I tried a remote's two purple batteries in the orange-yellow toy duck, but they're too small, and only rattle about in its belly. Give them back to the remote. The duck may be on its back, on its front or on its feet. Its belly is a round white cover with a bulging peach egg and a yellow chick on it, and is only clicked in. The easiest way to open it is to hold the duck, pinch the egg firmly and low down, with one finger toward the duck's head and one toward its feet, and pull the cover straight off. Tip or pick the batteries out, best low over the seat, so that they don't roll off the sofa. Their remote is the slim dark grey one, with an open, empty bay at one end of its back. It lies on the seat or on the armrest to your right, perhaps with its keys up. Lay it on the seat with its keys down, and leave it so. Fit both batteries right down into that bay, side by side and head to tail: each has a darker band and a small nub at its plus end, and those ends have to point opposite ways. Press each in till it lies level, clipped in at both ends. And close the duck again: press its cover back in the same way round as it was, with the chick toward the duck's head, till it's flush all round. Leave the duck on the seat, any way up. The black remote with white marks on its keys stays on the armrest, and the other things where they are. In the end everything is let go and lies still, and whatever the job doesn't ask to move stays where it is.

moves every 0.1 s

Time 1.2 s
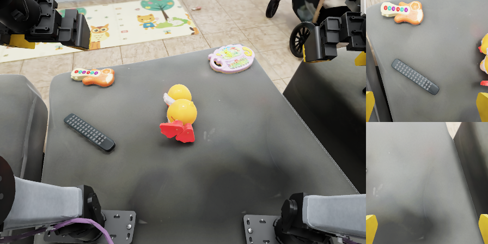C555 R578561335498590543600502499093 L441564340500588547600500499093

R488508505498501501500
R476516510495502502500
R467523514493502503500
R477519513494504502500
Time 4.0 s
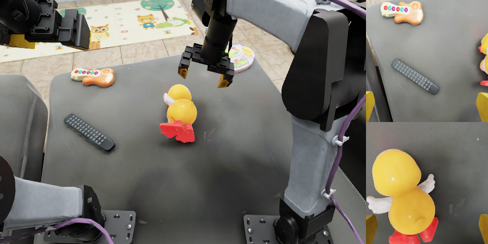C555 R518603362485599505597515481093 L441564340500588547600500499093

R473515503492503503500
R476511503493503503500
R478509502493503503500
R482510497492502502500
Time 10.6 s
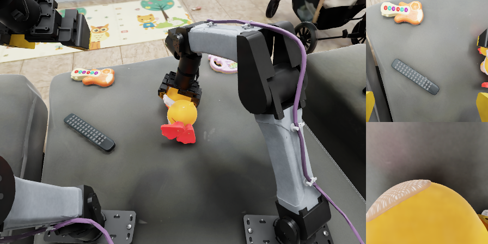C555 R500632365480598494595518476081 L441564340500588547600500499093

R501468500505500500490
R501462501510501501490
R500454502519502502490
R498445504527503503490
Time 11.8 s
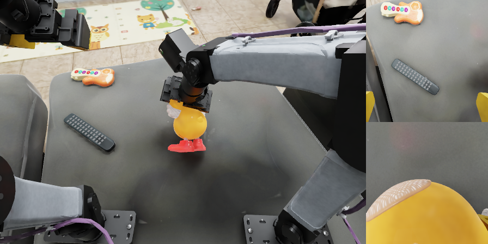C555 R505611349488589544597520486081 L441564340500588547600500499093

R491427510542507507490
R491425510542508507490
R490426514542508508490
R491427517542509508490
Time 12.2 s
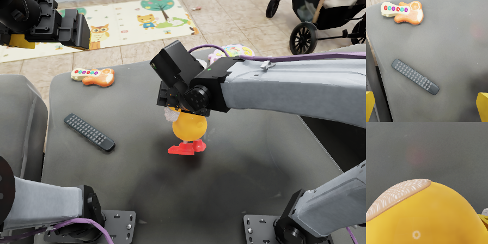C555 R504602345489574566598520493081 L441564340500588547600500499093

R491435521542509509490
R490440523542508508490
R489444523543508508490
R486443524544508509490
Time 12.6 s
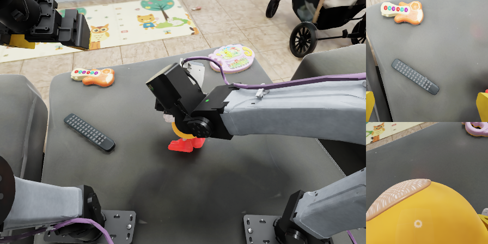C555 R503600345492557582598518497081 L441564340500588547600500499093

R484444523544508509490
R484449522543508509490
R485452524540509509490
R487451526537511510490
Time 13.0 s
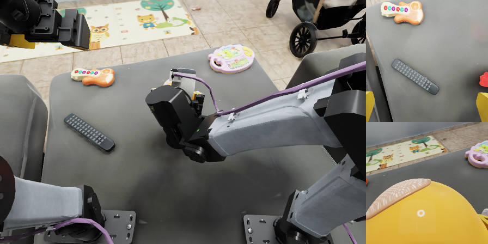C555 R499599349494528596599513503081 L441564340500588547600500499093

R490453522530510512490
R495459514522508513490
R498465508516506513490
R499470506513505513490
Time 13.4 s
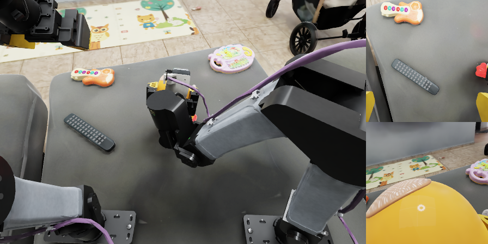C555 R497598352496515599599514501081 L441564340500588547600500499093

R500478505511504512490
R500483505510504511490
R499485505509504510490
R499486505509503510490
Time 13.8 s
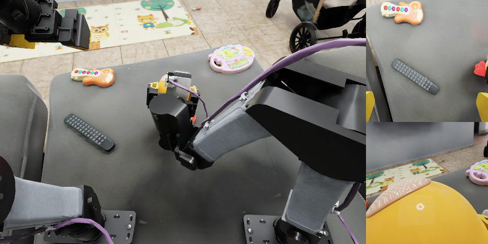C555 R497599352498511599599517501081 L441564340500588547600500499093

R499488504507503508490
R499491503506502507490
R498494503505502506490
R498497503505502506490
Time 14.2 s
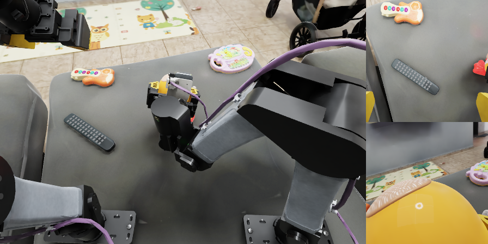C555 R497599352498508600598520500081 L441564340500588547600500499093

R498499504504502505490
R498498503504501504490
R498498503503501503490
R498498503502501502490
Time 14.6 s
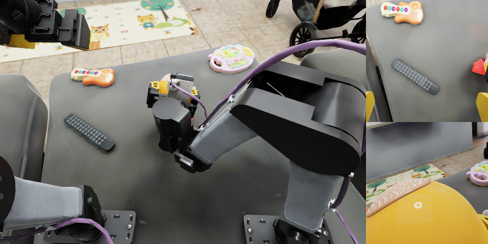C555 R498599352499506600597523500081 L441564340500588547600500499093

R497498503
R497498503
R497498503
R497498503
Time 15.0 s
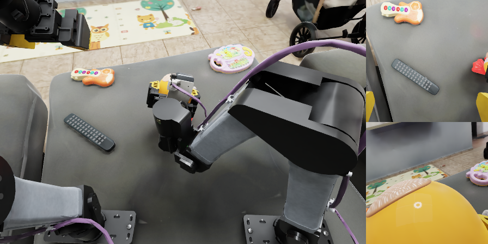C555 R498599352499506600597523499081 L441564340500588547600500499093

R497498503
R497498502
R497498502
R498498501
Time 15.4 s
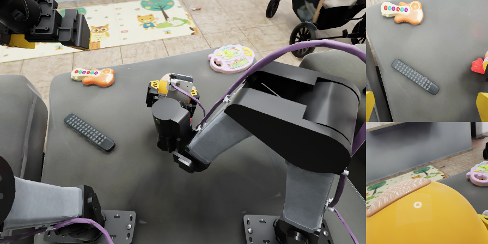C555 R497599353500505600597524499081 L441564340500588547600500499093

R499498501
R499498500
hold
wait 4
R500499500500500500514 L511506502496495494500
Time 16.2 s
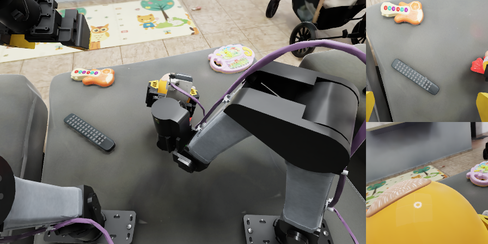C555 R497599353500505600597523499081 L441564340500588547600500500093

R500499500501500500514 L523511504493490489500
R500495488501500500513 L532517506489486484500
R500490475 L536519505486483482500
R502483463500500501500 L533518503485481482500
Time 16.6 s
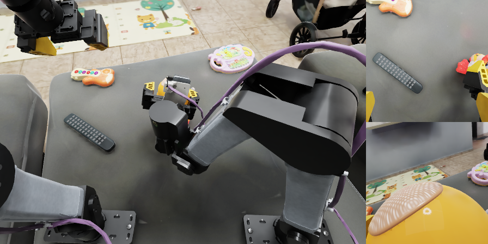C555 R495599349498506600598521501092 L449569343507592539599488510093

R508477456 L533515501486481482500
R513474464500502503500 L527509499489484485500
R529476478495504502500 L526507498489485486500
R542483488489504499500 L526507498489486486500
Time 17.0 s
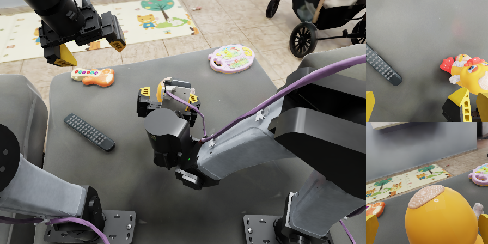C555 R495592340495506600597522504092 L456573344513594532595479524093

R549487492487503498500 L527508499488487486500
R550491494484502497500 L528508499488487486500
R550502495481500494500 L528507499487486487500
R549507495479499492500 L529506499487486487500
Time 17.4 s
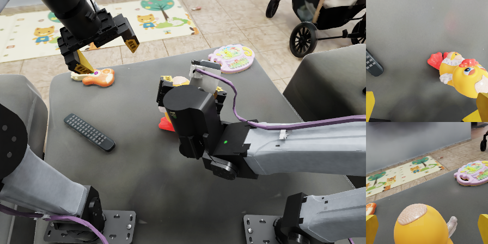C555 R508582338497516599597523499092 L463577346520595525589472537093

R548503494479498493500 L529507499487486487500
R545498494480498495500 L528507498486486487500
R544494493480497496500 L528507499486487488500
R544492492480497497500 L528508499485487488500
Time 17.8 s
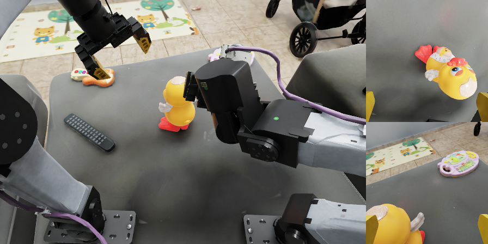C555 R525579339499536593599516495092 L471581347527595517579468552093

R544492492480497497500 L529507500485487488500
R542492491481496497500 L529506500486486488500
R540492490481495497500 L528505500486487489500
R535493489482494496500 L527505500487488490500
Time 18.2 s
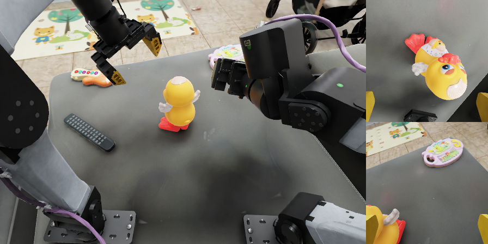C555 R538575340500551586599513492092 L478584348533594510571468563093

R529492489485494497500 L524504501488489491500
R522494489488494498500 L521503501490490492500
R516495490491494499500 L517500501492492493500
R508495491495495500500 L517500502493493493500
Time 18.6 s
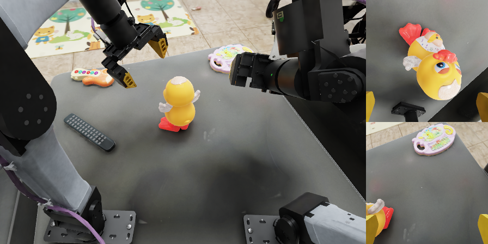C555 R547574339500564577599509493092 L483586348538592504562471573093

R502494493499496500500 L518501502492493493500
R500494496 L518501502492494494500
R501492498503499501500 L517501502493494494500
R502491499503500502500 L516500502493494494500
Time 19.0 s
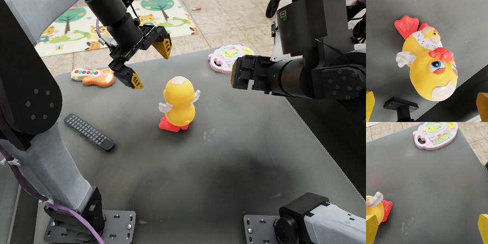C555 R547575338498567574600508495092 L486588349542591501557473578093

R501490499504501502500 L516500501493495494500
R501491499504501502500 L516501501493495495500
R501492500503501502500 L514500501494496495500
R502494501 L511498500496497496500
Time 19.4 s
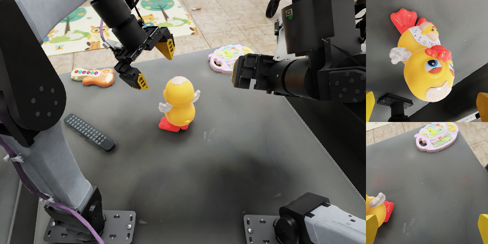C555 R547573337497565576600509496092 L489589349544590500553475581093

R501497502 L508497500497498497500
R500498502 L507497500497499497500
L507498499497500497500
L507497499497500497500
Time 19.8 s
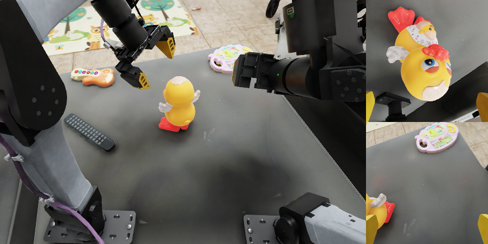C555 R547572337497565576599509496092 L489589350545589500552474582093

L505498499497500498500
L503499498
L501500496
L500501495
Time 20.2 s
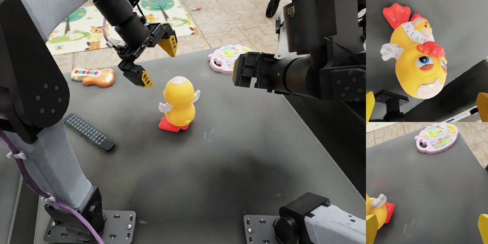C555 R547572337497565576599509496092 L491588351547588500551473582093

L499501495
L499501496
L499501497
L499501498
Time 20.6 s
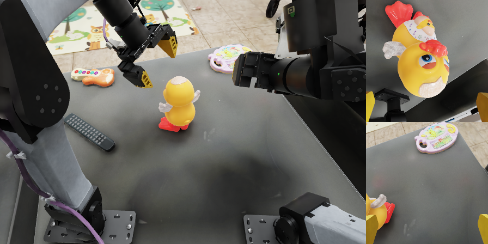C555 R547572337497565576599510496092 L491588350547588498551475582093

hold
hold
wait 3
L509505495502501503500
L518510491504502505500
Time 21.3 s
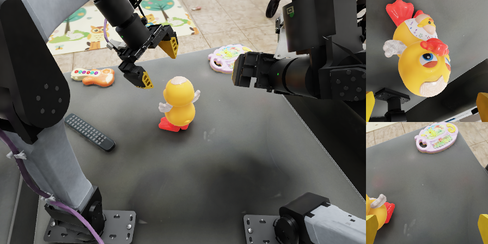C555 R547572337497565576599510495092 L493589348546589496552476582093

L522521490504502506500
L520525496507500505500
L513522505509498503500
L509517510511497501500
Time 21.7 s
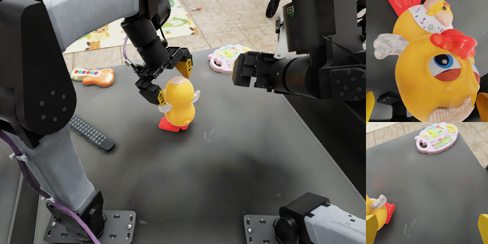C555 R547572337497565576599510495092 L500600343541591491556482581093

L505508512511497500500
L504506510510497500500
L504504509509498500500
L504505508509498500500
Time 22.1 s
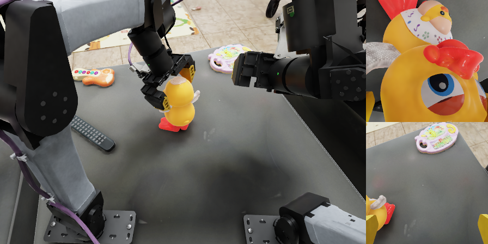C555 R547572337497565576599510495092 L502604344541591494555481581093

L503501507508499500500
L502501507508499500500
L501500507508499500500
L501503506507499500500
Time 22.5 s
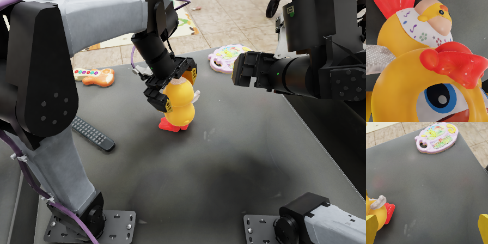C555 R547572337497565576599510495092 L503606344541591494555480581093

L502504506507499500500
L502504506507499500500
L501502506506499500500
L500499506506499501500
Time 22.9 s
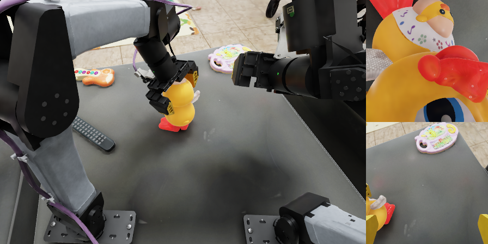C555 R547572337497564576599510495092 L504608344542591495555479581093

L499498507506499501500
L498498506506499501500
L498498506506499500500
L498498506506499500500
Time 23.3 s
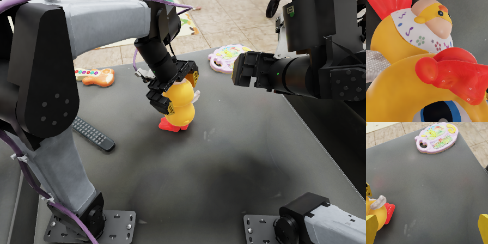C555 R547572337497564576599510495092 L504609345541591496555479581093

L498497505505499500500
L498495504504499500500
L499494503503499500500
L499495501
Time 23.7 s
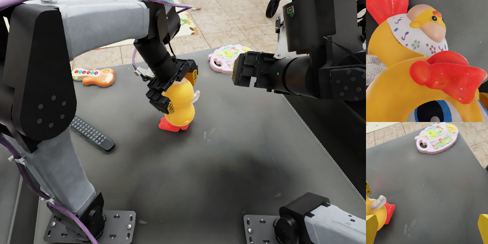C555 R547572337497564576599510495092 L504608346541591500554476580093

L499498500
hold
hold
hold
L500501500500500500460
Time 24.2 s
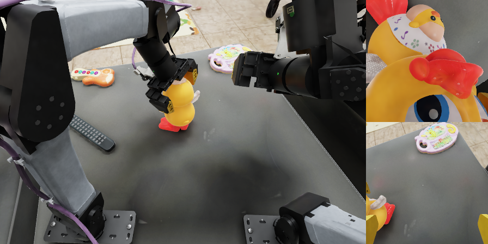C555 R547572337497564576599510495092 L504608346541591500554476580093

L500501499500500500460
L500501500500500500460
L500500500500500500460
L500500500500500500460
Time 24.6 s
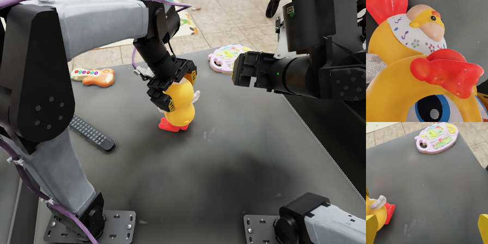C555 R547572337497564576599510495092 L504608346541591500554475580082

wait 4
L500488500
L500475500
L494471504498503497490
L489470509497506493490
L491477504503509498490
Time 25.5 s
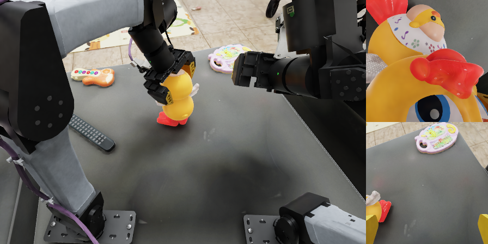C555 R547572337497564576599510495092 L502601348542591501555474580082

L492489495507511505490
L498494486511512511490
L499491481516512514490
L496486483521511515490
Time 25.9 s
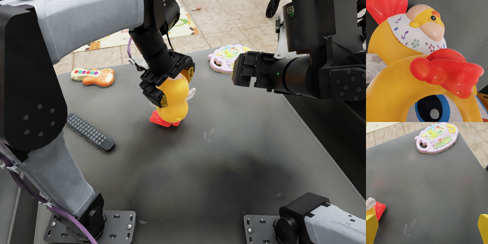C555 R547572337497564576599510495092 L500602343531595504564476573082

L493483489525510515490
L492483495527509515490
L492484498528508516490
L494485499528508516490
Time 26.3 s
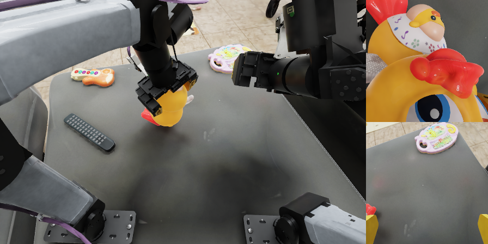C555 R547572337497564576599510495092 L498599335518596520575474561082

L496485499529508515490
L499486499530507515490
L502487499531507514490
R492505499494504503500 L504492499533505513490
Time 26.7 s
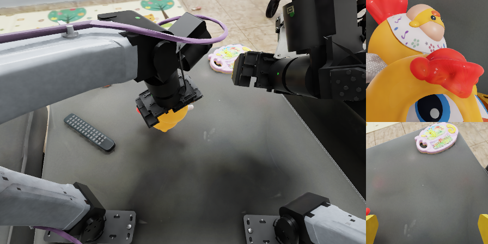C555 R547572338497564576599510495092 L497600328506592539586475545082

R484510497488507507500 L505498500533504512490
R479514495483511510495 L505503502534502511490
R476522490478512511495 L506503504535501510490
R478527486475514511493 L506503505537501508490
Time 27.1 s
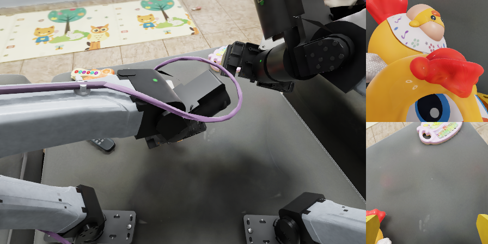C555 R540574340497573568597519484088 L498608321498582558594482529082

R480524483475514512495 L506502506538501506490
R478524482475514513493 L504502507538501504490
R477526480474513513495 L504501507539501503490
R475527479473512513494 L504497508539501503490
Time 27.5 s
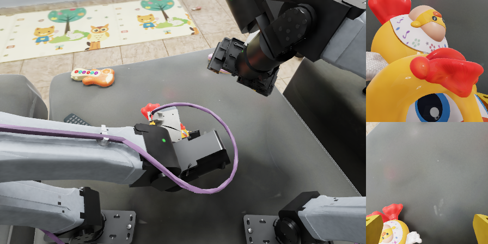C555 R534578340496583556591526469082 L498616318497567574597485517082

R475527478472512513495 L505495507539501504490
R474525477472512513493 L504493508538501504490
R473525476472512513495 L502492507537501503490
R473524475471512513494 L502490508531500501490
